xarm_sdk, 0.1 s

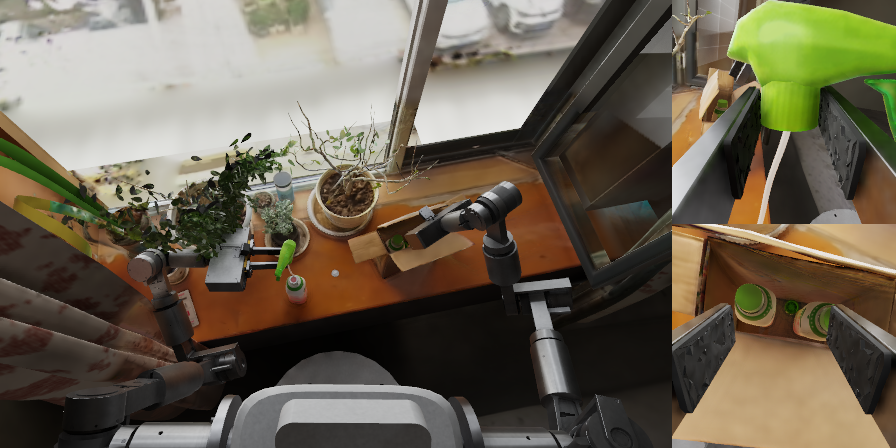R 529 -221 293, 33 16 -93, 55 -83 5, 52. L 408 149 373, 1 -100 2, -97 -1 24, 31. Camera 71 20 1309, 42 0 -91, 1 -100 1
right.set_servo_cartesian([529.4, -221.0, 293.4, 176.8, -21.3, 34.7])
right.set_gripper_position(469)
left.set_servo_cartesian([408.1, 148.9, 372.7, 85.3, -76.2, 5.2])
left.set_gripper_position(281)

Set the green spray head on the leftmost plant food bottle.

right.set_servo_cartesian([528.0, -215.0, 294.5, 175.4, -20.9, 40.0])
right.set_gripper_position(463)
left.set_servo_cartesian([407.8, 148.8, 364.6, 85.1, -76.3, 5.7])
left.set_gripper_position(0)
